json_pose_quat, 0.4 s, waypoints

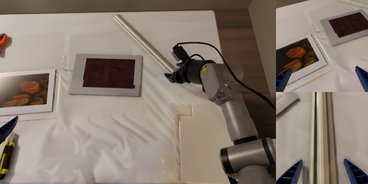R 612 -144 12, 51 42 -76, 64 -77 0, 67. L 347 413 232, 76 -31 -57, -37 -93 1, 102. Camera 150 -19 841, 40 3 -92, 0 -100 -3
{"right": {"position": [0.612, -0.144, 0.012], "rotation": [0.117, -0.881, -0.319, -0.330], "gripper": 0.067}, "left": {"position": [0.347, 0.413, 0.232], "rotation": [0.094, 0.870, -0.165, 0.454], "gripper": 0.102}}

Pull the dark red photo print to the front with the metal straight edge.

{"right": {"position": [0.612, -0.144, 0.009], "rotation": [0.117, -0.881, -0.319, -0.329], "gripper": 0.068}}
